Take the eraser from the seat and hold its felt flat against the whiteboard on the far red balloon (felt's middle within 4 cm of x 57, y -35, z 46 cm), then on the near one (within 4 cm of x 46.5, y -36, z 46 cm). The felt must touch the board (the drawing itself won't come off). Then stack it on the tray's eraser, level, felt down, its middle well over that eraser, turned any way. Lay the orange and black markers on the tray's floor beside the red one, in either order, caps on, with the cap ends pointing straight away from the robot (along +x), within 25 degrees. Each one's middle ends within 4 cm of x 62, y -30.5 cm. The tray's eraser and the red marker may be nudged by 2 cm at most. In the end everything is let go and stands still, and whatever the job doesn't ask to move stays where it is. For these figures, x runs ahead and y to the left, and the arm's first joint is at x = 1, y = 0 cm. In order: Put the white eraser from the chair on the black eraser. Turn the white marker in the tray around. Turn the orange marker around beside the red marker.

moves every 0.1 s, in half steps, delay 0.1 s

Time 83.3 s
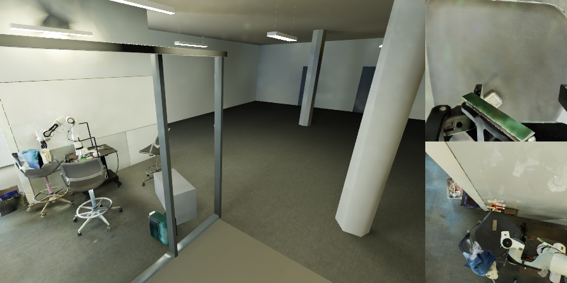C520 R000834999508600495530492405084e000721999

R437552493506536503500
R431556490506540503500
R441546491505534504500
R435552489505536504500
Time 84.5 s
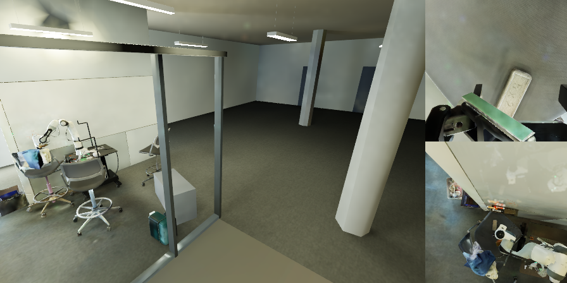C520 R000857999504600496477497403084e000729999

R437556493506536503500
R433562490506538503500
R439552492505534504500
R445566491505528504500
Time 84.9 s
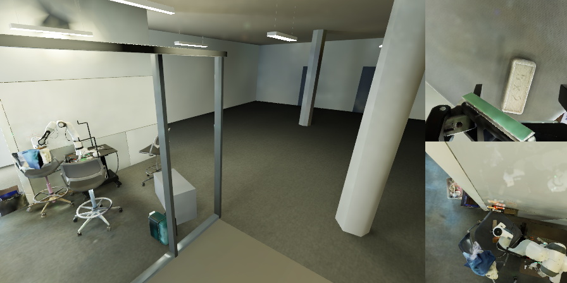C520 R000866999502600498457499410084e000734999

R452574492505524504500
R459576492505520504500
R466570491504518503500
R474560494502512504500
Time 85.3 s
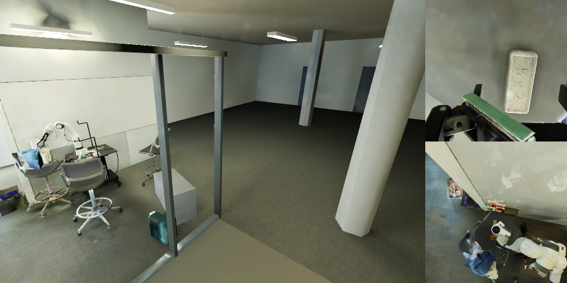C520 R000876999501600500449500414084e000740999

R480548493502508504500
R486538494501506502500
R488530495
R488524495
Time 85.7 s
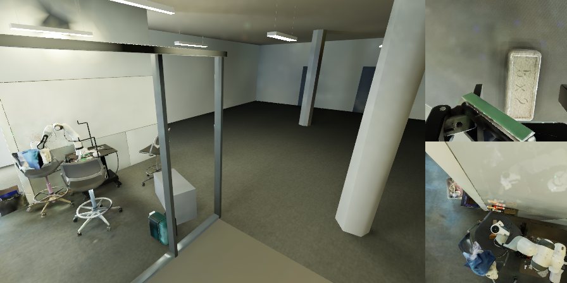C520 R000882999501600500447501415084e000743999

R490522494
R490520494
R491520496
R493520495
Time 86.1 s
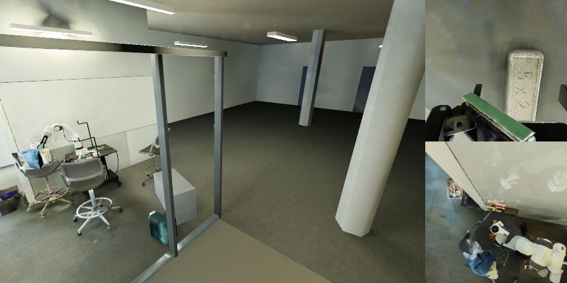C520 R000886999501600501447501415084e000745999

R493514495
R493508495
R493504495
R493500495
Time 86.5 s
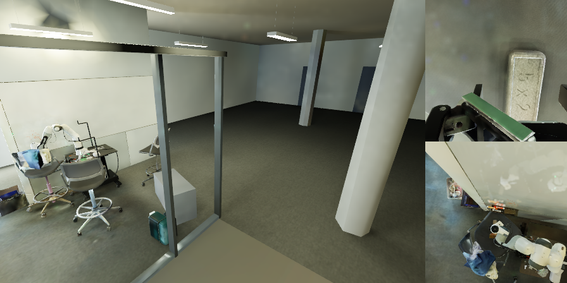C520 R000888999501600501447501415084e000746999

R495500496
R498502496
hold
hold
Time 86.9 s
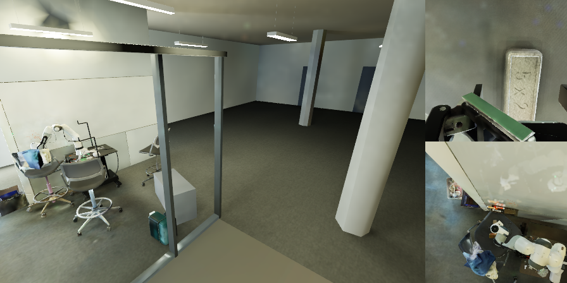C520 R000888999501600500445500416084e000747999

hold
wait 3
R495518491500502500500
R491536480500504500500
R492552477
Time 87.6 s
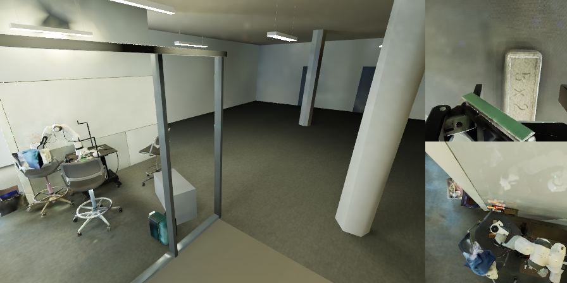C520 R000888999501600500445500417084e000748999

R491562480
R495562487
R495560491
R494554494
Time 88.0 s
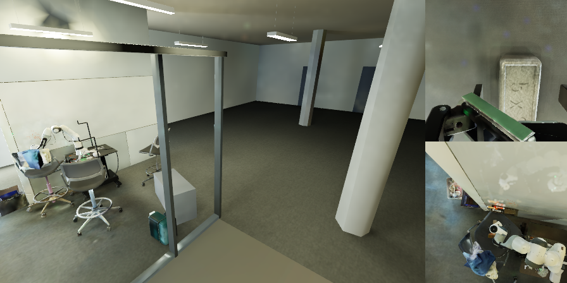C520 R000898999500600501444501417084e000753999

R497550495
R499534494
R499520494
R501508493
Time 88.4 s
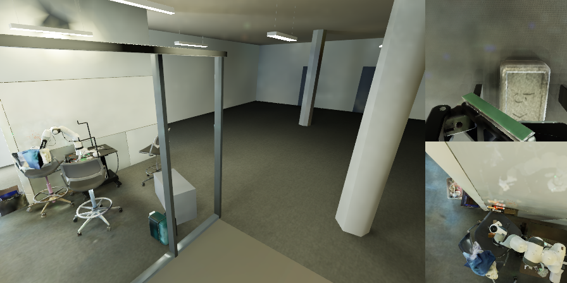C520 R000904999500600501443501418084e000757999

R501500493
R502498495
R502498495
R504500495497500499460
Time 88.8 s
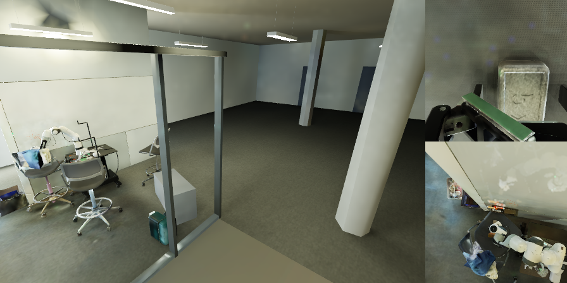C520 R000904999500600501443501418084e000758999

R505500497497500499460
R504500498499500498460
R503500501500500500460
R500500504500500500460
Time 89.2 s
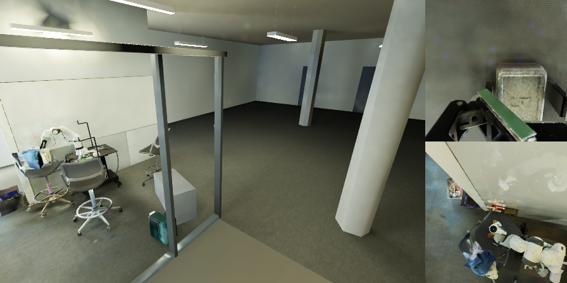C520 R000904999500600500443500418058e000758999

R500500504500500500460
R500500504500500500460
R502500504500500500460
R501500502500498500460
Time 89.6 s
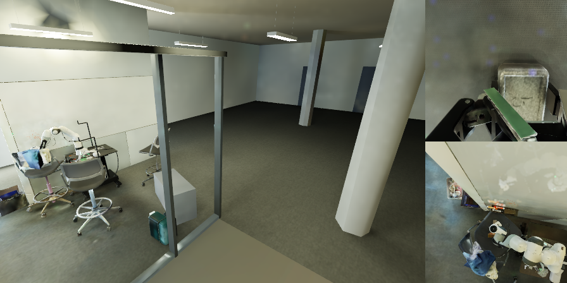C520 R000904999500600500443500418051e000758999

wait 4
R502458504
R500418504502498504490
R495372516510498510490
R494338531521496518490
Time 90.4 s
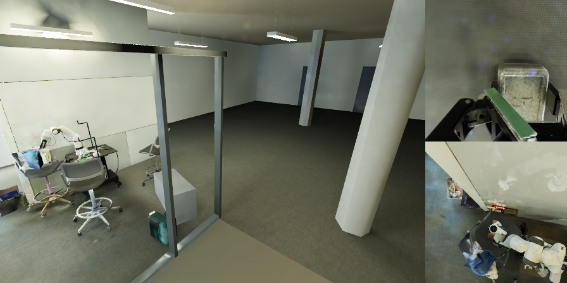C520 R000901999499600499444499417051e000756999

R496330548533498528490
R501338556539498534490
R503354560541500537490
R501366565541500539490
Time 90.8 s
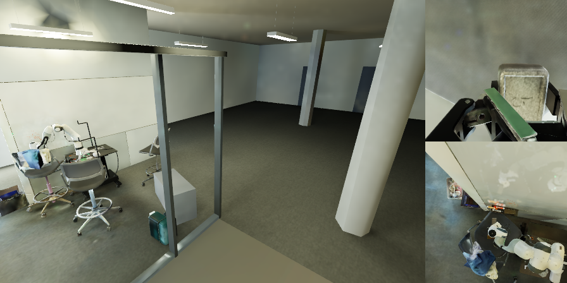C520 R000876999482597514448503415051e000744999

R495370566540502540490
R489368567541502542490
R485366565539502543490
R484362563539500543490
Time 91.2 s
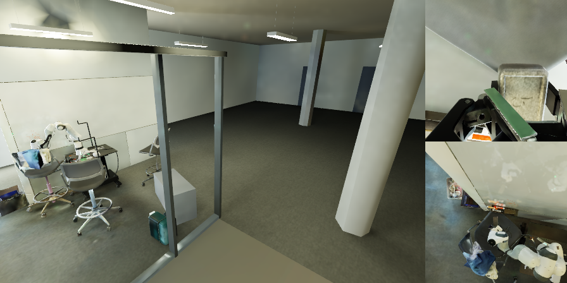C520 R000860999462587532449510414051e000737999

R483362561537500544490
R483360561538500545490
R482358560538500545490
R481358558536500546490
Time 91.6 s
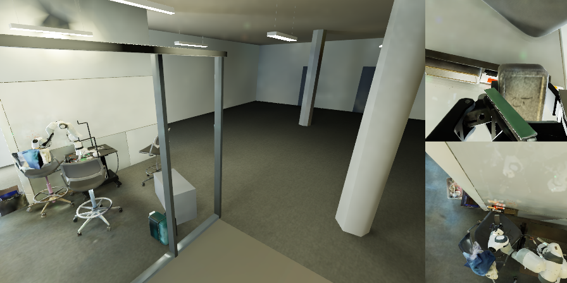C520 R000845999447572545449516415051e000733999

R480356556536498546490
R478356557535498547490
R478356557535496547490
R479356554535496547490
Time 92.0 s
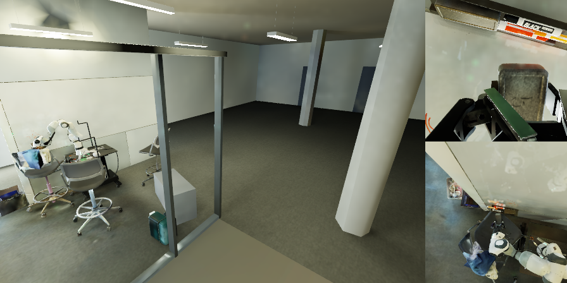C520 R000827999433549555448522417051e000730999

R481354553535496547490
R480354552534496550490
R471354556533494548490
R463354563532494546490
